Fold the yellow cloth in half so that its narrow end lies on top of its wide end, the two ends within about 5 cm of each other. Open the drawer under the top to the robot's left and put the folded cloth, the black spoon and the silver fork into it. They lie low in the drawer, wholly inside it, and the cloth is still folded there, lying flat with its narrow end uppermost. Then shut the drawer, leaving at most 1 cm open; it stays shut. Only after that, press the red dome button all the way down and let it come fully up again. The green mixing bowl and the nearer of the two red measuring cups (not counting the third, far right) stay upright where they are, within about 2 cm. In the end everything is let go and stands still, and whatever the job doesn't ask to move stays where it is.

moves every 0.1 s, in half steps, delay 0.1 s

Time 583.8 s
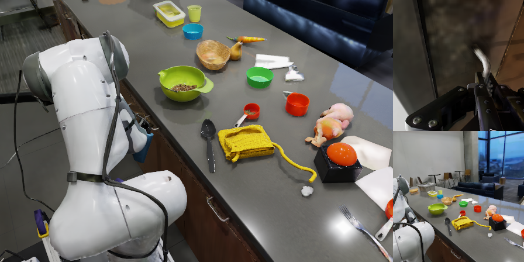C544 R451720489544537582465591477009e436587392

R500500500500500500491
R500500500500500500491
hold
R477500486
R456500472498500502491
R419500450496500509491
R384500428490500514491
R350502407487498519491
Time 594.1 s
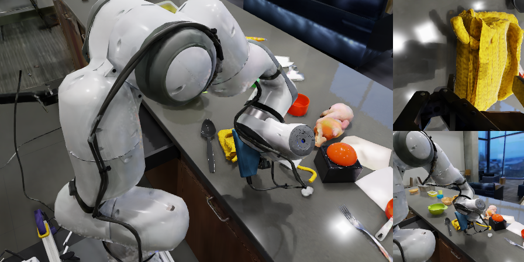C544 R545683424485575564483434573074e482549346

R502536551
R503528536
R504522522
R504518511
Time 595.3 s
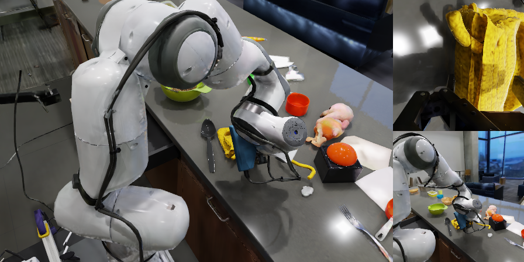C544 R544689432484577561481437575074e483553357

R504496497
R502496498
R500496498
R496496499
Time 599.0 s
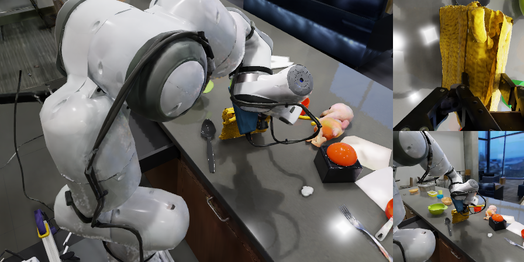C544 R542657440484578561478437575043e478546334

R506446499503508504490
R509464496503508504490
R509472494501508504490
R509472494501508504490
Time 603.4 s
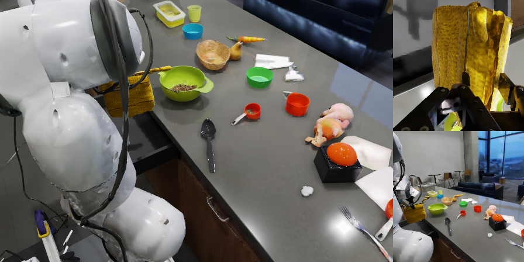C544 R435650472491588547469453583042e456546339

R425576606492488510490
R425578606492490512490
R425580606492490510490
R424582604491490508490
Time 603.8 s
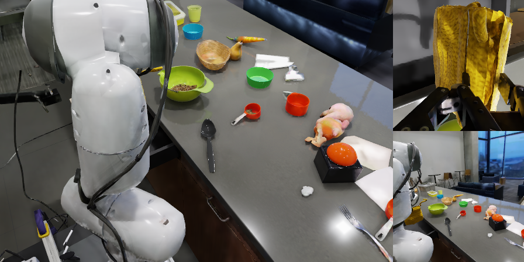C544 R425660484487589544463454581042e466552359

R426584604491490506490
R430586603490490502490
R434586602490492500490
R436586604492492500490
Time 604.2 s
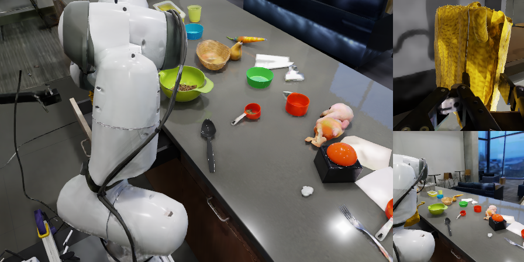C544 R413672496481589540458455579042e468562377

R438584603492492500490
R440586603491490498490
R451576593491490498490
R459566583493490497490
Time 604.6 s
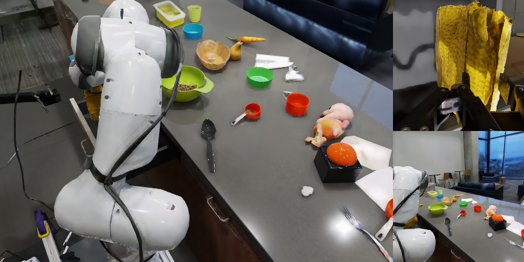C544 R402683508478590537455457578042e466576391

R479546561495494497490
R496528542497496496490
R518530509
R533538483502498498490
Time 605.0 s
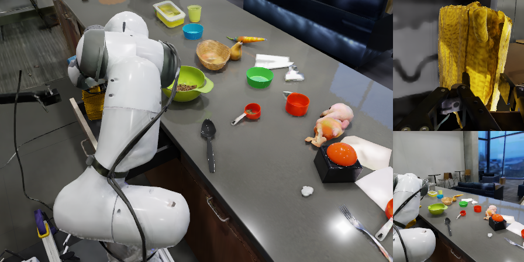C544 R397689515476591535453458577042e463585398

R545552461504500499490
R552562443506500501490
R559566428507500503490
R564560421509502504490
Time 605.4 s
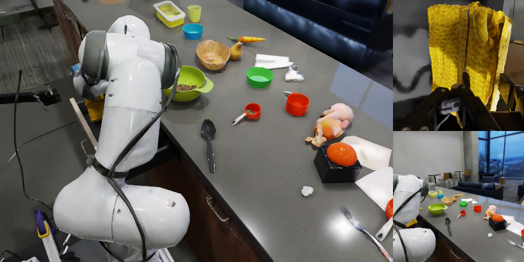C544 R400696512475589538452454575041e464586398

R564550419512504508490
R564544419514506508490
R562550421509506506490
R557558426507506505490
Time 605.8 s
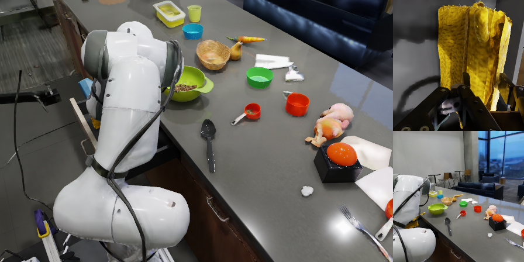C544 R405703504469583546454445569041e465585397

R546548440507506505490
R541546447507506503490
R536546454500506500490
R531544461493506497490
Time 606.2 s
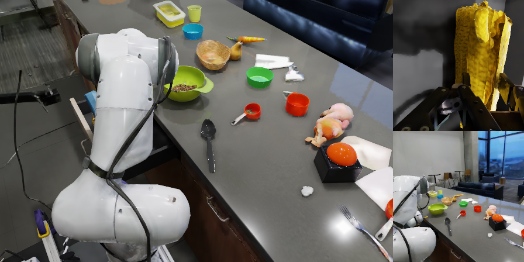C544 R409707498464577553457436564041e462585397

R527542470491506494490
R524540475489508494490
R524540475489508494539
R524538475489508494539
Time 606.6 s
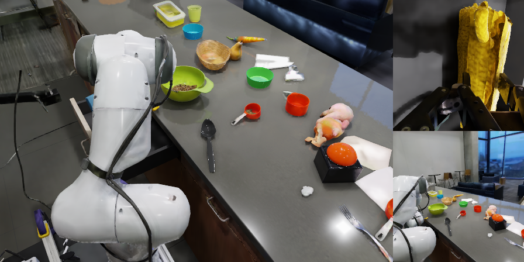C544 R410708497464576554458435563041e461585397

R530538466489506494539
R533532461489506494531
R532516465493506495522
R531504470497504496512
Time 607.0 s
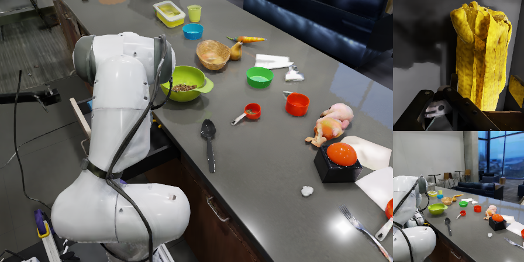C544 R412713492466579551457438566072e461585397

R523494479
R518488486
R513484493
R511484496
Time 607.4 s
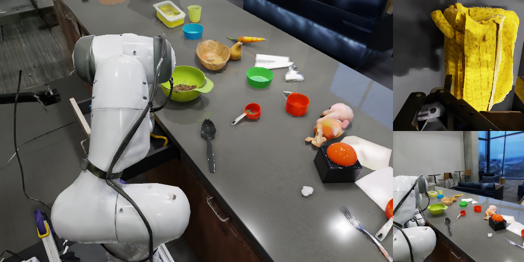C544 R414714489466579551458439567079e461585397

R512486498
R511488496
R509488496
R506492497
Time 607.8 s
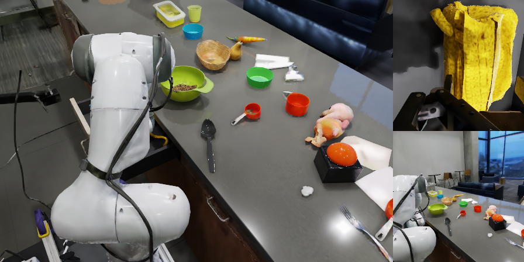C544 R415713489467579551458439567079e460584397

R504496497
hold
hold
hold
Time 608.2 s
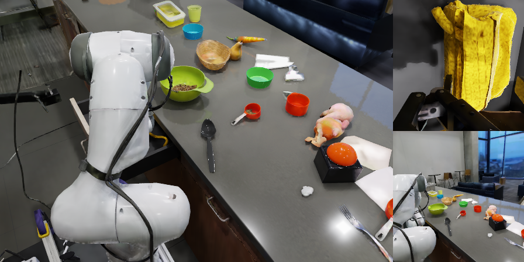C544 R416712489467579552458439567079e460582396

hold
R498502502
R498502502
R498502502
R498502502
R498502502
R497478505486500492500
R497456505472500483500
R479452537475500486500
R467452572486502490500
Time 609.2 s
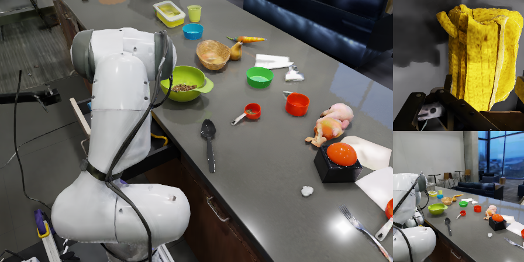C544 R414712488471584545455446571079e462581395

R462476589495502497500
R454508590
R458536579
R465552572
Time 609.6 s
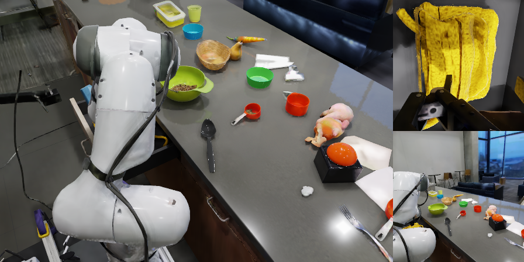C544 R409706497474587542452451573079e464581394

R472556564
R473552562
R475534562
R475520562
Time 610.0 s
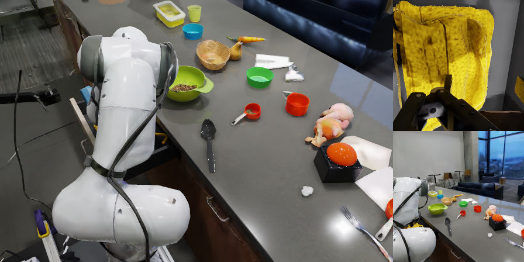C544 R405712503473587541453451573079e462589399

R475508562
R475504560
R475502560
R476502557
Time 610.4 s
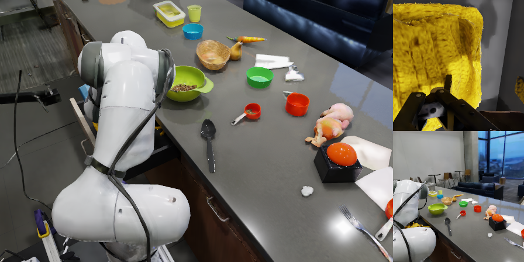C544 R402713509474587542453451573079e460593402

R483504548
R491506536
R497508527
R500508520
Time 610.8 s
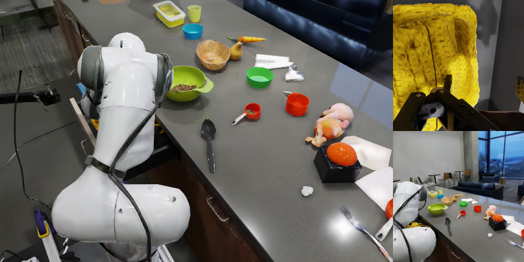C544 R399712513474587542453451573079e459596403

R501508518
R501508516
R503508516
R502508512
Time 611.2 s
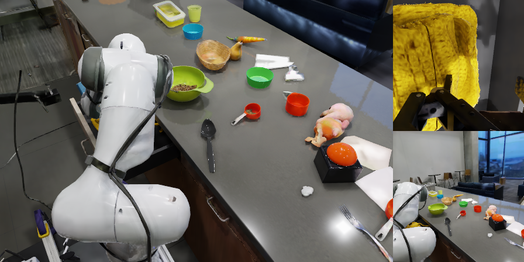C544 R399713515474587542453451573079e459597403

R503506506
R504506501
R504506499
R504506497
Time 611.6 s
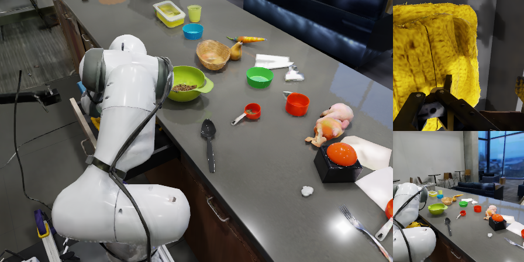C544 R398713516473587542454450573079e459599404

R504506497
R504506497
R504506497
R504506497
R504506497
R504504497
R504504497
R504474497497496496500
R504444497497492494500
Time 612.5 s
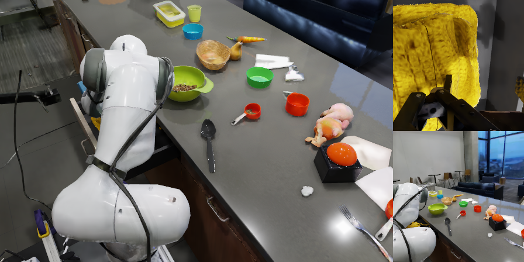C544 R399713516473587542453451573079e460598403

R517396484497484493500
R532352474496478491500
R568340440495474487465
R599348402495472483465
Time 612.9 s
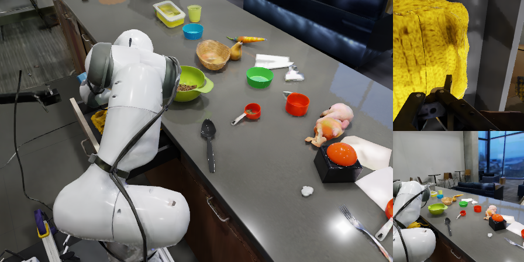C544 R400703518471588538447452570078e465594402

R627376368492472481468
R641402345492472479478
R647422333492472479488
R650432329492470479500
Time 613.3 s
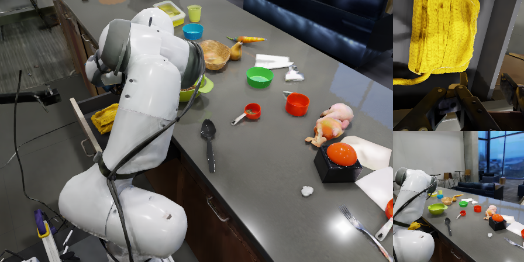C544 R416684508470590533436456563046e478578391

R650442329494472477500
R653450330493472475500
R655464332492470471500
R658474333490466469500
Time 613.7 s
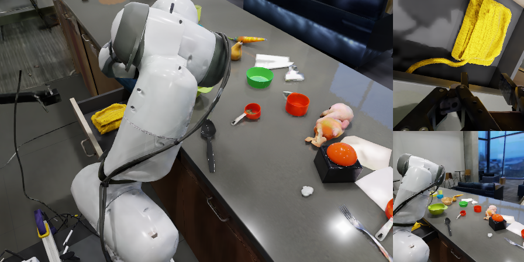C544 R436675490470592526425460552044e489565373

R660488335490464467500
R663498339489464465500
R660510345489466463500
R621520379492476467500
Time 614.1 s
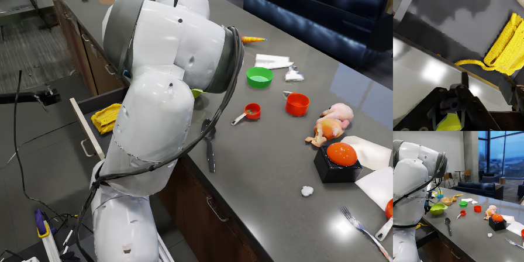C544 R457669471472594518413467537044e491555355

R608530392490482467500
R587534410490486469500
R606538396488480468500
R632542383486472468500
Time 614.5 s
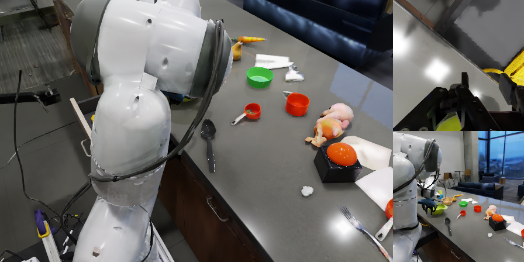C544 R471668458478597514407475526044e486549344

R652544369486466468500
R654538367487464472500
R636532372488464478500
R620528381488466482500
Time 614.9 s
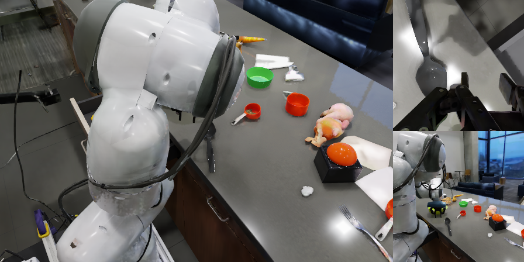C544 R495672442493600505401492511044e489549335

R589524402491472485500
R568524420491476487500
R535522447494484491500
R512522465494492491500
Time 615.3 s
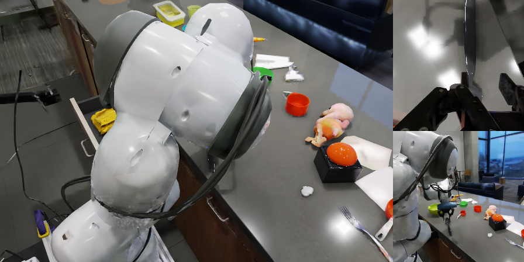C544 R510673429497600502400497497044e496551324

R500522478495496493500
R496522480494498491500
R501522482494498491500
R503522481494500491500
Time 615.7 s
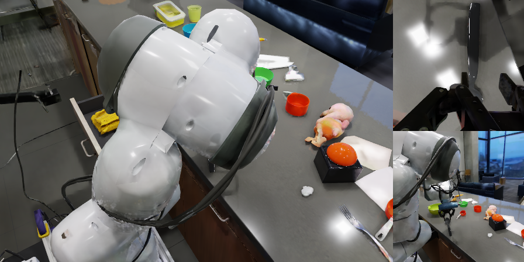C544 R511673428497600502400498494044e497552322

R503520483495502493500
R504514489495504495500
R506508497497504496500
R504504501
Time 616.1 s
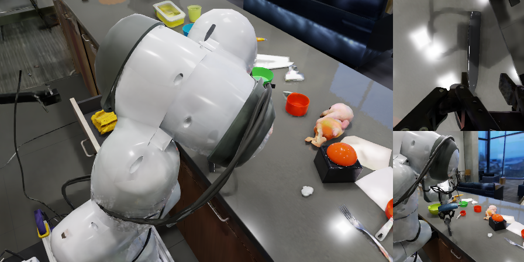C544 R511675425499600499400499493044e497552322

R503500506
R501498506
R499498506
R499498506
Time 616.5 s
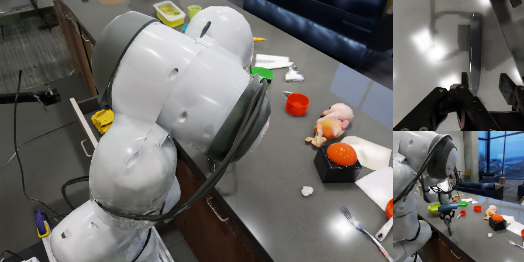C544 R511676425501600499400501494044e496551323

R499498504
hold
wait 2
R500520510
R502540520
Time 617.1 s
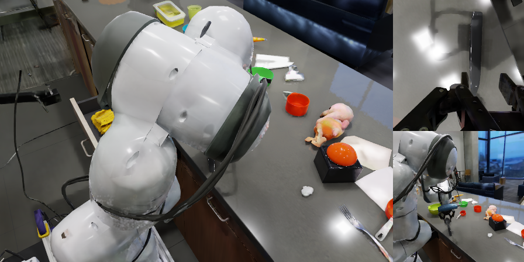C544 R511676426501600499400501494044e495551324

R502556520
R503562518
R506558511
R510554508497496496500
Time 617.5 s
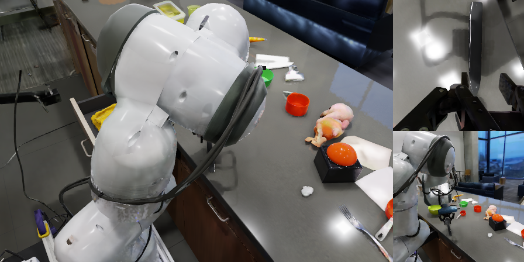C544 R510683428499600501400499496044e495551331

R511548504497496496500
R510546500
R508532498
R507518497
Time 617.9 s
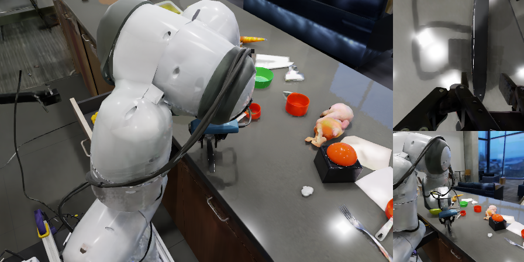C544 R510690430500600500400500496044e493551339

R507508497
R507504495
R505504493
R503506493
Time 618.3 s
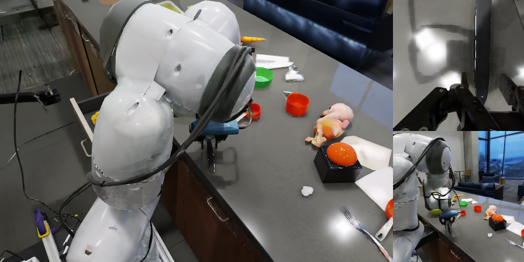C544 R511691430500600500400500496044e493551340

R503504493
R501504496
hold
hold
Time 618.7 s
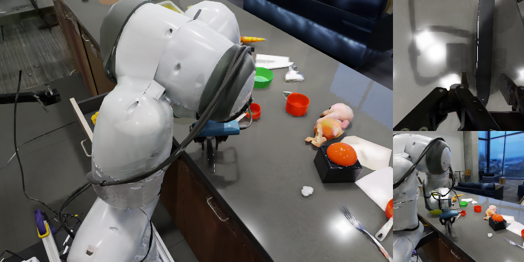C544 R511692429501600500400501494044e493551341

hold
hold
hold
hold
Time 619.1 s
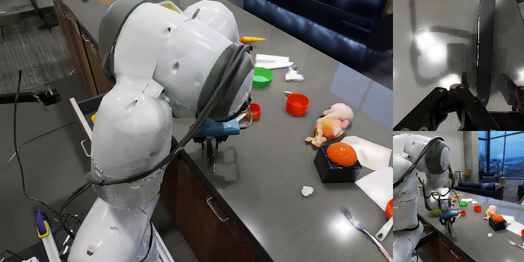C544 R511692429501600499400501494044e493551341

hold
R500500498500500500460
R500500498500500500460
R500500498500500500460
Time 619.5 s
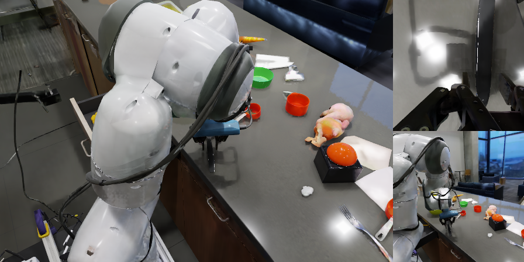C544 R511692429501600499400501494037e493551341

R500500498500500500468
R500500498500500500478
R500500498500500500481
R500500498500500500481
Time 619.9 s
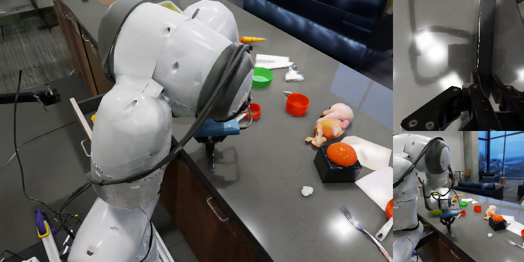C544 R511692429501600499400501494019e493551341

R500500498500500500481
hold
hold
hold
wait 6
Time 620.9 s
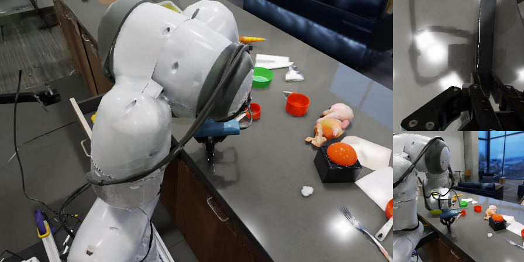C544 R511692429501600499400501494019e492551341

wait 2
R491474508500504500490
R481448516500508500490
R452448536500526498490
R429460552497544496490
R396476565495550495490
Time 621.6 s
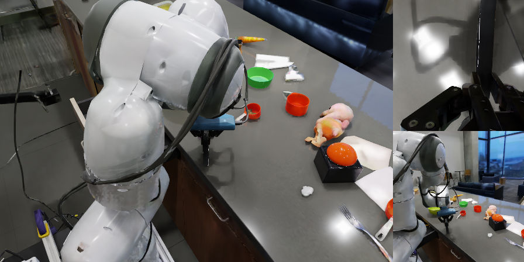C544 R506687432498600501400498501019e488549340

R373478573495550493490
R356478576497542493490
R345478572497536494490
R341484565497534496490
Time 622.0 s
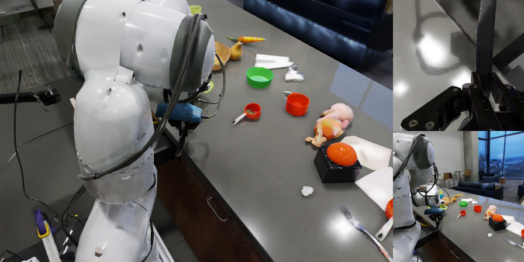C544 R485685441500600501402499522019e479549347

R342488559498532498490
R340494555496532501490
R337500554494532503490
R351516553495530505490
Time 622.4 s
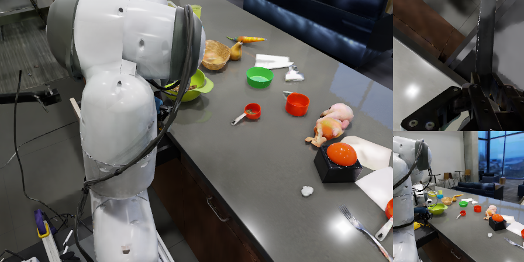C544 R460682450502600502406502535019e476550352

R365532552493526505490
R389558548493520505490
R407578546491514504490
R423600543490510502490
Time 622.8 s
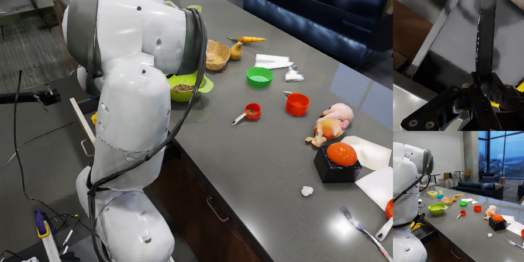C544 R439683456501600503410499543019e478554362

R432614539490508502490
R457638531490508500490
R476658523492508500490
R493660516494506499490
